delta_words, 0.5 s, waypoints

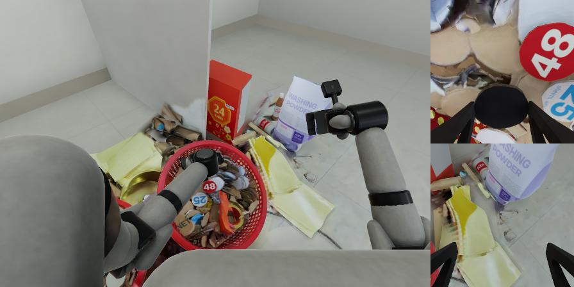R 346 437 526, 13 65 75, 98 -22 2, 89. L -83 674 469, -11 98 17, 46 20 -86, 52. Base. Camera 914, 0 72 70, 100 0 0

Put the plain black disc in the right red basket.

R right 0 close 1 L right 3 down 1 away 2 tipaway 0 close 6 B500500500
